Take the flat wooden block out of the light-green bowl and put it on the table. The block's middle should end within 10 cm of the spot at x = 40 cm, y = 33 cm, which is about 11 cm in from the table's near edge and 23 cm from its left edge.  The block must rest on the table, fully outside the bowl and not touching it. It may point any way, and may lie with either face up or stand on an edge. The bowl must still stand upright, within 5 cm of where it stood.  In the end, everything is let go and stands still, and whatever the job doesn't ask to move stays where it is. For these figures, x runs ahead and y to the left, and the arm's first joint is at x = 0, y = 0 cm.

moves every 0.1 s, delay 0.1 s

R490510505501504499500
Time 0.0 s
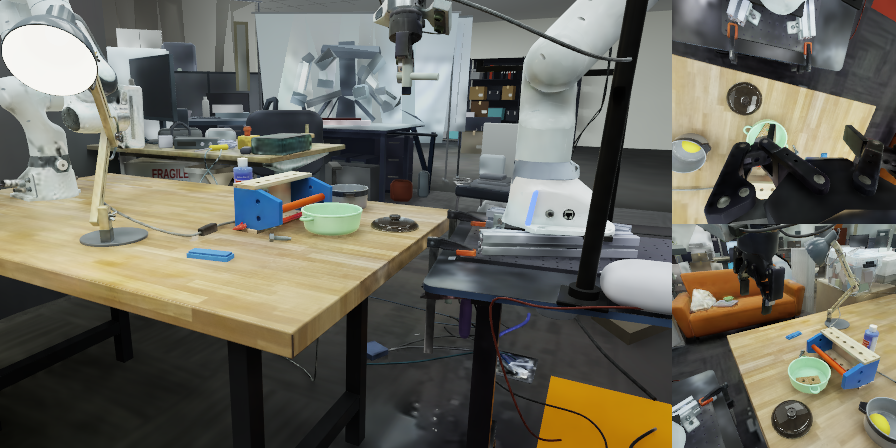C515 R539500539499596473477474406088e646412507

R479520509503507499500
R470529513504510498500
R476526509503508498500
R474529509503509497500
R471529510504511498500
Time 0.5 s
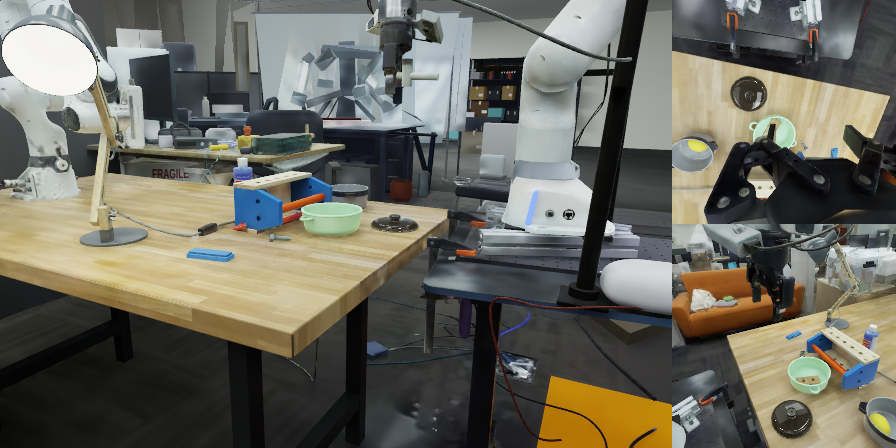C515 R533508543498597477470478407088e639408509

R466531511505513498500
R474523507503510498500
R473526508503510498468
R471528510503511499468
R467532511504513499471
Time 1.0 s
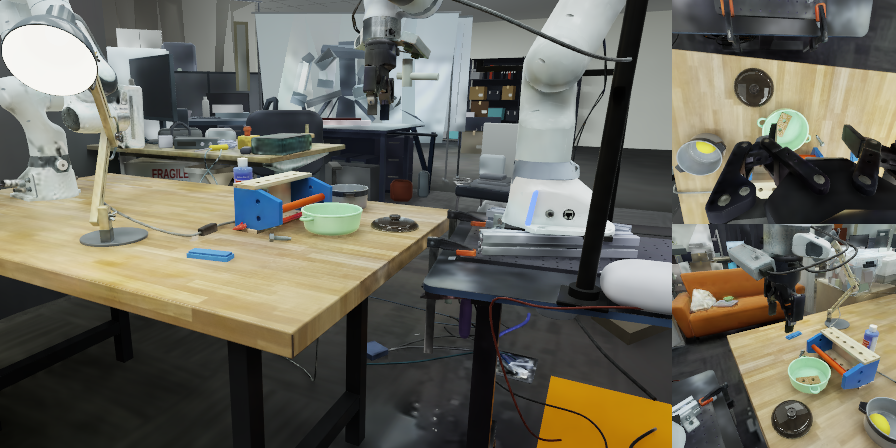C515 R524518547497599484459484410075e626405513

R474525508502510499481
R474527508502510498491
R472530509503511498500
R469535511504513499500
R476527508502510499500
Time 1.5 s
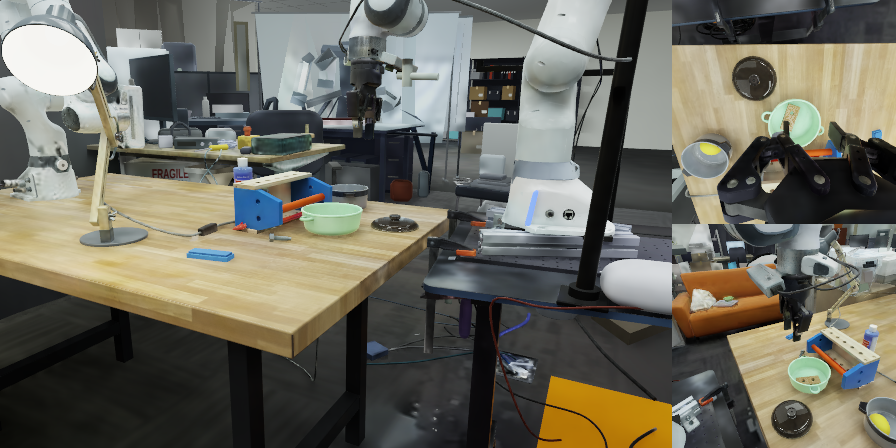C515 R515529551497599489448489415056e612404516

R477531509503510498500
R476533510503512498500
R474538511504513498500
R480530509504510498500
R482534509504509498500
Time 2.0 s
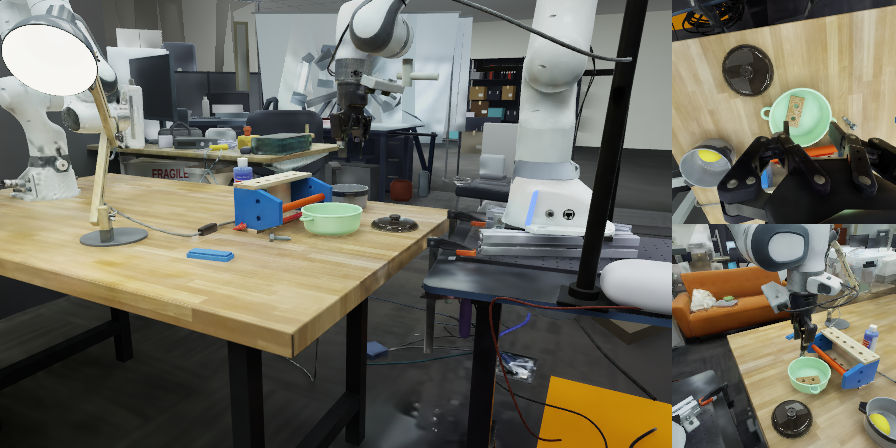C515 R509540553498600492439492421056e599405520

R483537510505510498500
R483539510505511498500
R486533508504509498500
R488530506503507499500
R490526505503505499500
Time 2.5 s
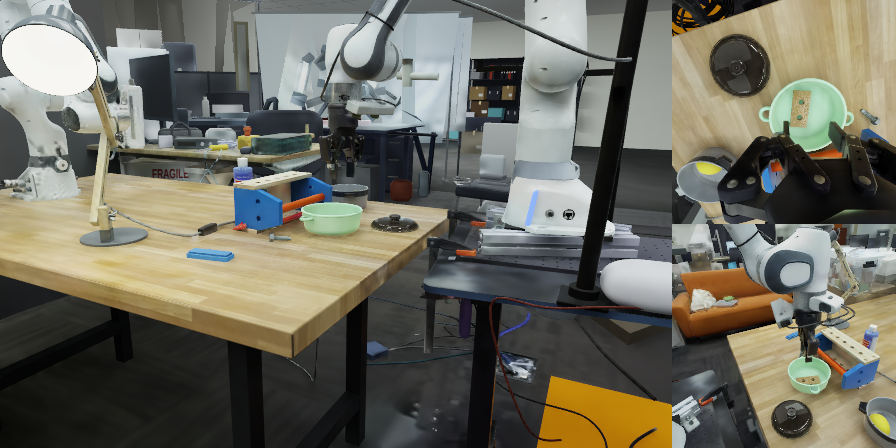C515 R504554555500600496430497429056e584409524

R492523504503504500500
R493520503502503500500
R494517502502503500500
R494514502
R495512502
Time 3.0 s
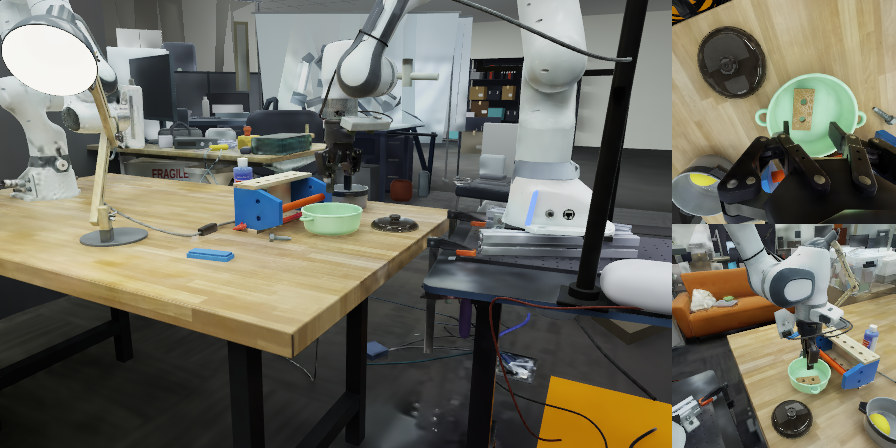C515 R503561556500600498427499431056e577412526

R495510502
R496510502
R496510502502502500500
R496507501
R497504501
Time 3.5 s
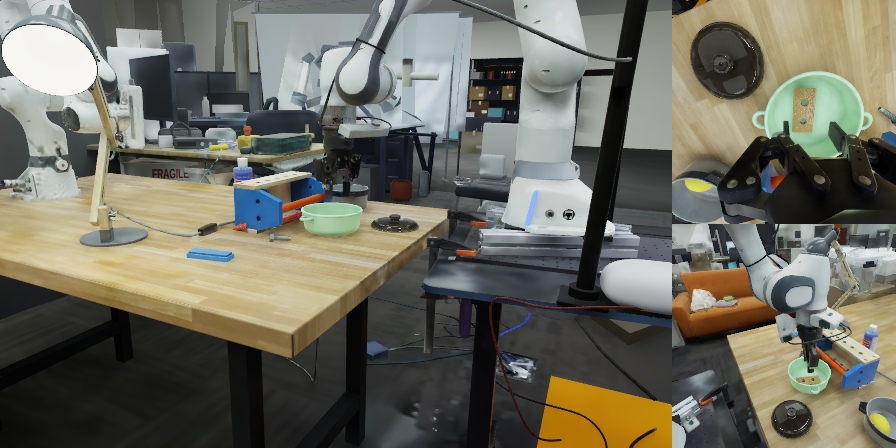C515 R502565556500600499427499432056e574413527

R497502501
R498500502
R498500503
R498500503
R499500502
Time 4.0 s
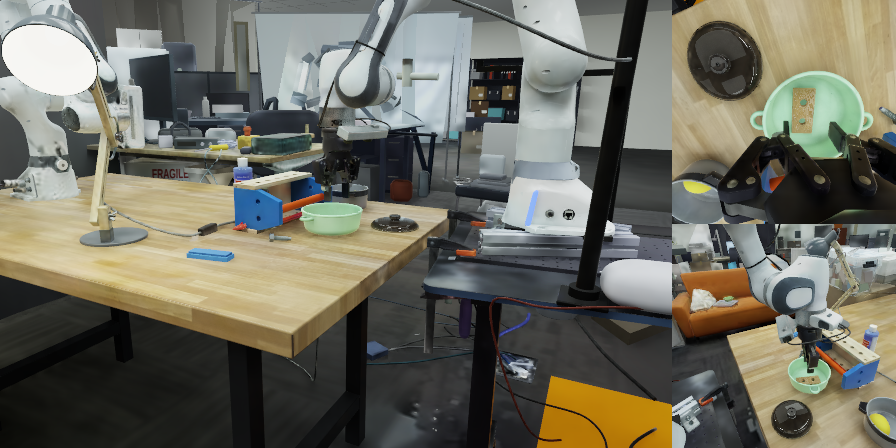C515 R502565556500600499426500433056e573414527

hold
hold
hold
hold
hold
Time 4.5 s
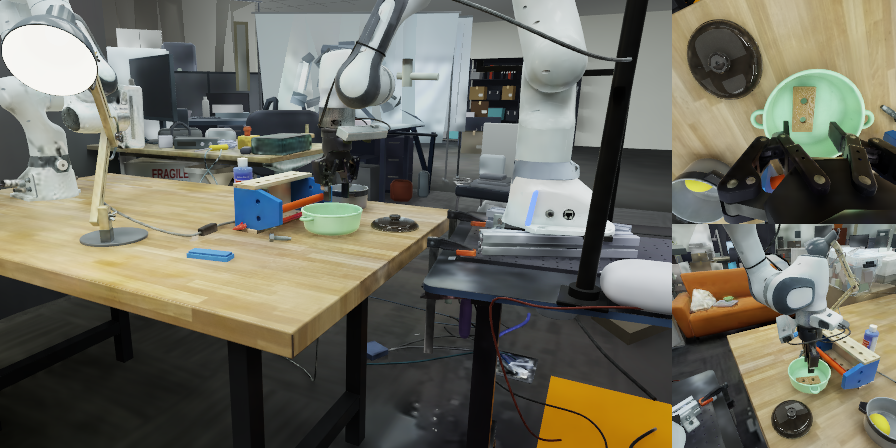C515 R501565556500600500426500433056e573414527

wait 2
R499512500
R498524499
R499524499
R499528499
R497526499
R497524499
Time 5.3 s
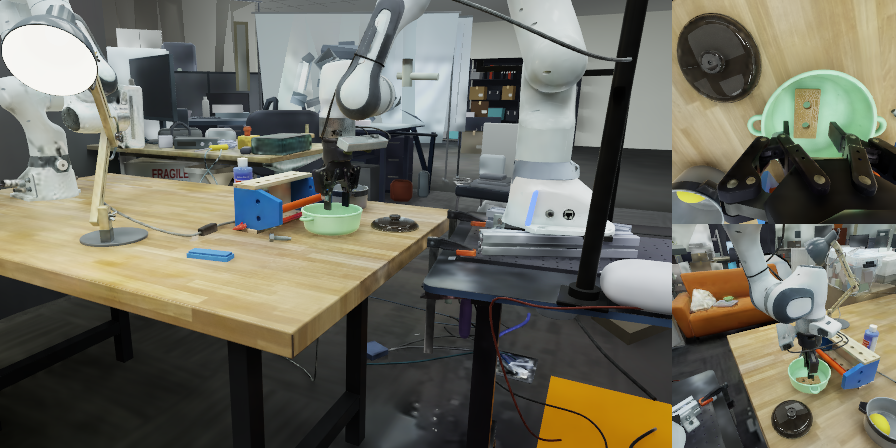C515 R502572557500600501426501433056e568417529

R496519498
R497516498
R497513497
R497512497
R497511496
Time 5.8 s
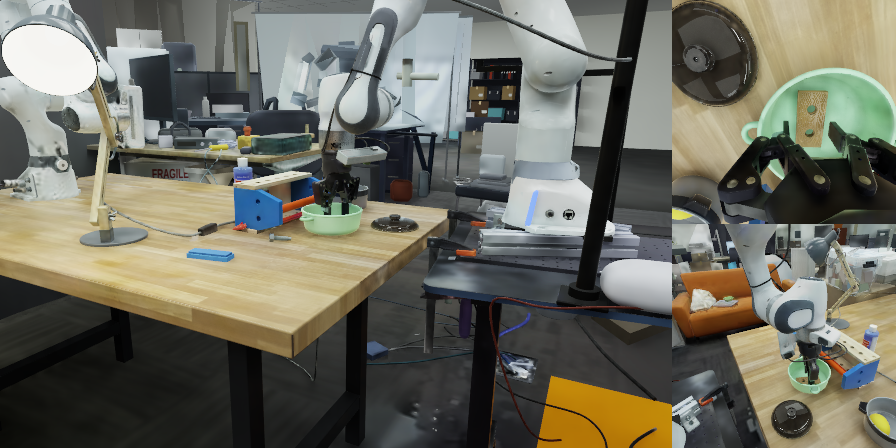C515 R502579557501600501426501433056e563421530

R497511496
R497510496
R498509496
R498507496
R498504495
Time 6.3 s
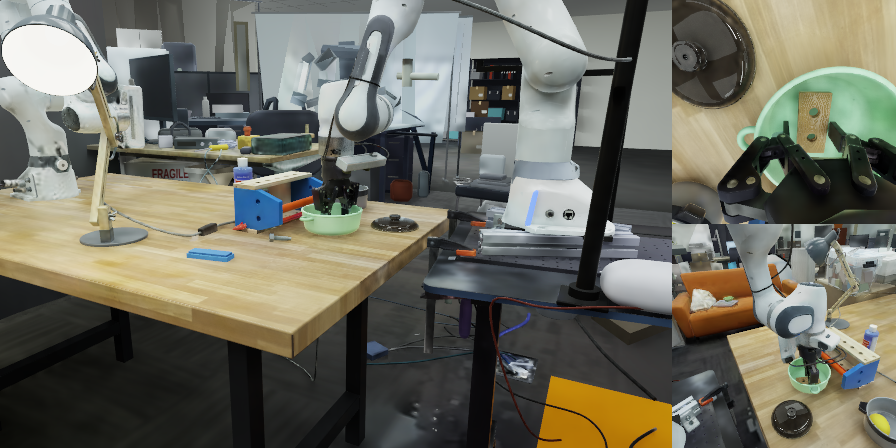C515 R501583557501600502426502433056e560423531

R498502495
R498500495
R498500495
R498500496
R499500496
R499500498
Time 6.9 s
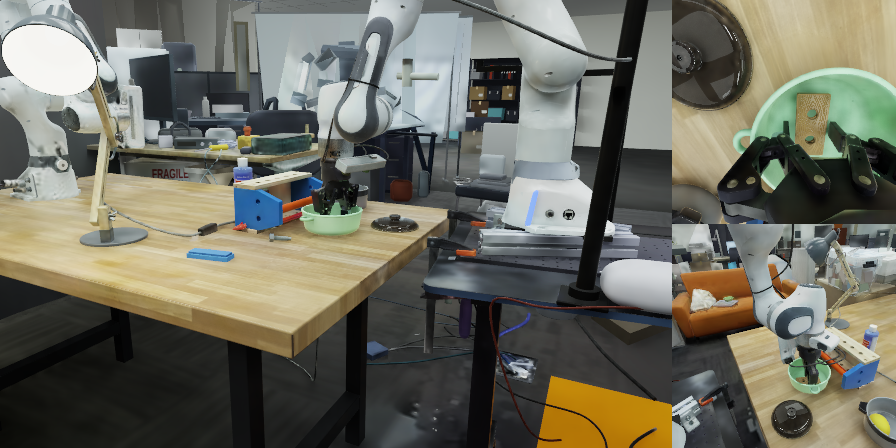C515 R501583556501600501426501433056e560424531

hold
hold
hold
hold
hold
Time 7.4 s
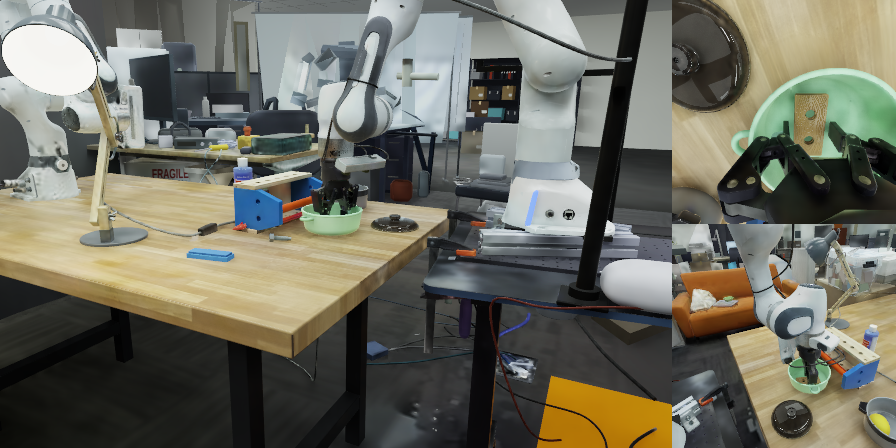C515 R501583556500600500426500433056e560424532

hold
hold
hold
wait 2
R501500500500499500472
R501500500500499500472
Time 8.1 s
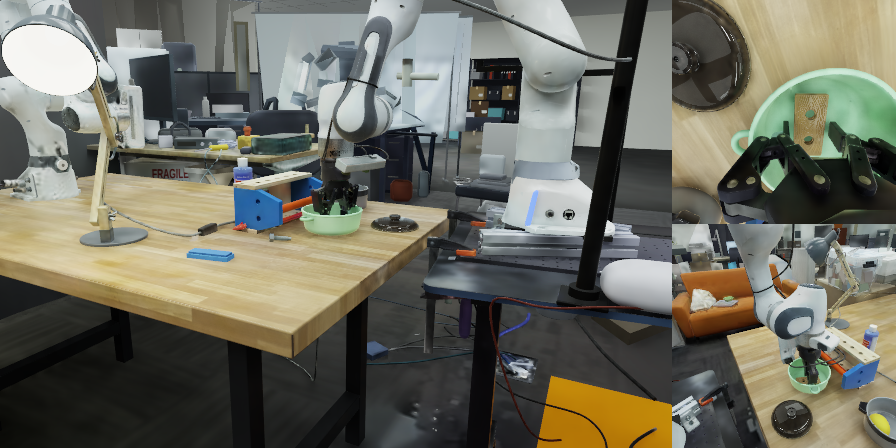C515 R501583556500600500426500433053e560424532

R501500500500500500475
R501500500500500500485
R501500500500500500488
R501500500500500500488
R501500500500500500488
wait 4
R501482500
R501463500
R501446500
